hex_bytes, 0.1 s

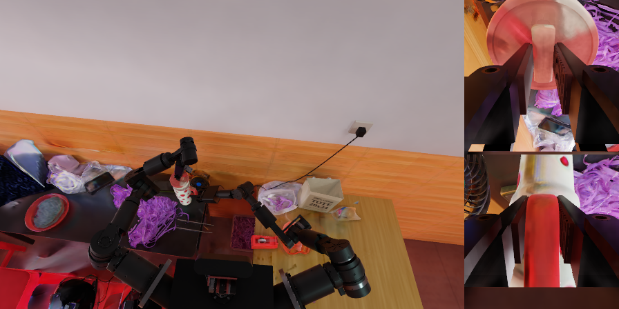R -195 1329 620, -71 64 28, -37 0 -93, 21. L -254 1156 643, -25 97 8, -30 0 -95, 17. Camera 1464, 2 82 57, 100 -3 0

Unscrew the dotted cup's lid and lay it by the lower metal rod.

83F7FE824800800800E6080A8F27D47D67FD723F7F
